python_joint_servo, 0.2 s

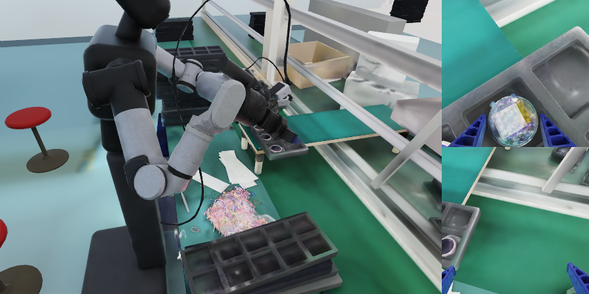R joints -19 -47 -27 -133 -59 91 -82, 441 -313 346, 79 22 -57, 28 -96 2, 103. L joints -60 18 -38 -75 28 59 68, 569 -56 162, 62 -39 -68, -53 -85 0, 51. Camera 94 -951 787, 18 80 -58, 97 -22 0
right.servo_j([-0.324, -0.814, -0.480, -2.313, -1.035, 1.585, -1.436])
right.gripper.move(0.103)
left.servo_j([-1.039, 0.313, -0.667, -1.313, 0.494, 1.026, 1.185])
left.gripper.move(0.051)

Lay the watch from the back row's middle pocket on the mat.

left.servo_j([-1.048, 0.316, -0.664, -1.325, 0.497, 1.047, 1.184])
left.gripper.move(0.060)
